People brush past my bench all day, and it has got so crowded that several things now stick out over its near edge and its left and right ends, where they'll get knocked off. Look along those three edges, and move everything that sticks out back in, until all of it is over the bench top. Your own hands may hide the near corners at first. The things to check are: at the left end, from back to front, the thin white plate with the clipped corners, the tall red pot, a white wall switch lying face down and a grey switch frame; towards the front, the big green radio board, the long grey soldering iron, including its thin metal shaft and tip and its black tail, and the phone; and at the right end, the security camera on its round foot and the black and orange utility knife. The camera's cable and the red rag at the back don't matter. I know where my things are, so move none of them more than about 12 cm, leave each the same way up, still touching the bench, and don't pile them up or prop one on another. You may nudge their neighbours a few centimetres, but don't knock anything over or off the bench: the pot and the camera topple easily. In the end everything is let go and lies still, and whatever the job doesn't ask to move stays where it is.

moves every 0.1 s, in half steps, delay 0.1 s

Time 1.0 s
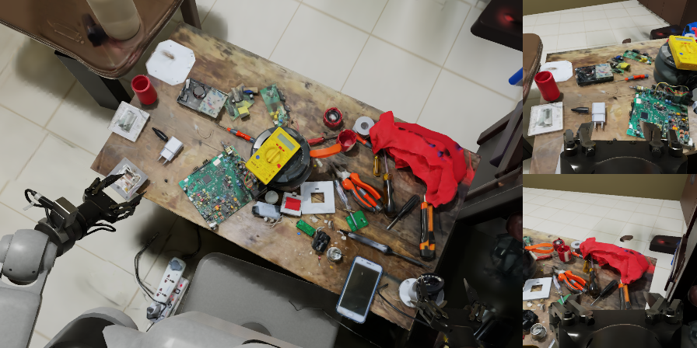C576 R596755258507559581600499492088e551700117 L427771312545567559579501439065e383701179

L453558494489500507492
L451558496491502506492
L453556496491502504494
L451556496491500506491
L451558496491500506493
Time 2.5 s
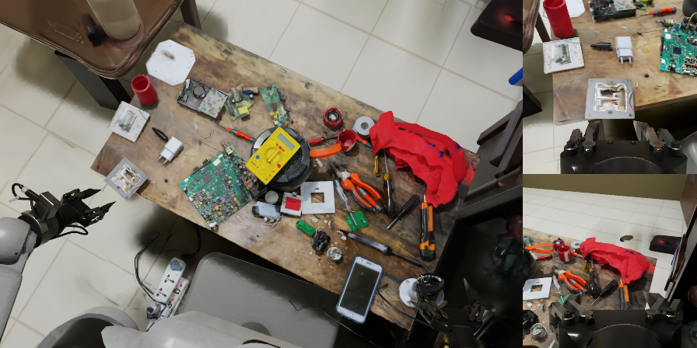C576 R596755258507559581600499492088e551700117 L402800310538580546578500437049e374699193

L491512498
L492510500
L491510498499500502500
L492510500
L494506502
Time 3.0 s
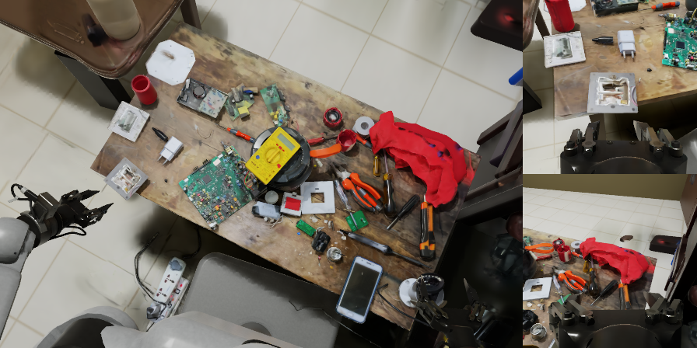C576 R596755258507559581600499492088e551700117 L400802309537581545578499437049e373700194

L496502501
hold
hold
L502514506
L507530513
L510538516
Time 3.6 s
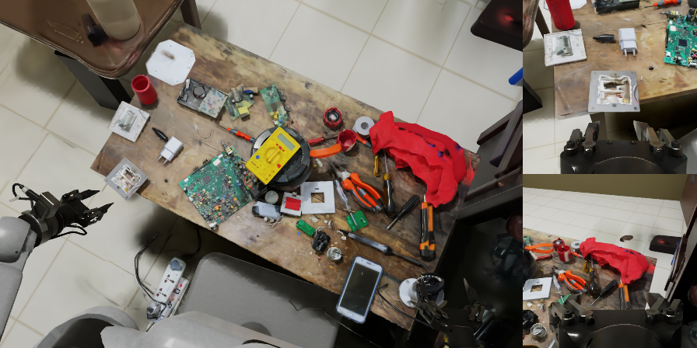C576 R596755258507559581600499492088e551700117 L400805310537582545578500437049e373701196

L511540518
L511526520
L512512524
L511502526
L511500526
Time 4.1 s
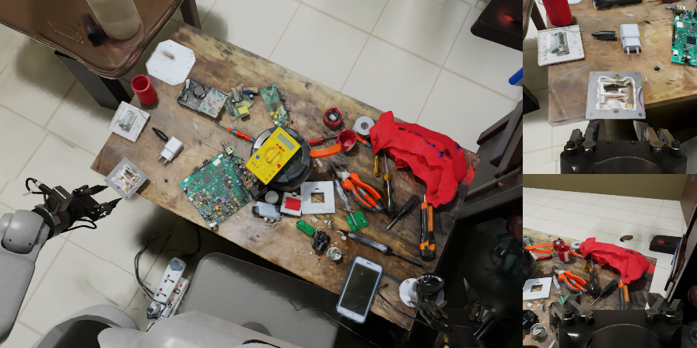C576 R596755258507559581600499492088e551700117 L403811315537582545578500437049e374706201

L513500526
L513500528
L506500517
L506500515
L506502515
